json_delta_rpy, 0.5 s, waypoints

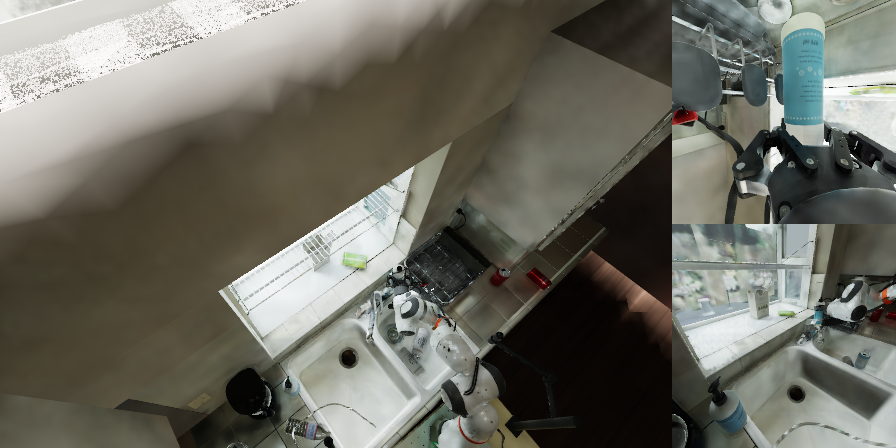R 697 -231 169, 79 -57 -20, 58 81 -2, 59. Camera 271 438 1754, 45 -30 -84, -56 -83 0

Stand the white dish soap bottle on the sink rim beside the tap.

{"arm": {"position": {"x": 8.6, "y": -3.4, "z": -19.4}, "rotation": {"roll": 0.7, "pitch": -0.7, "yaw": 0.0}, "grip": 0.22}}
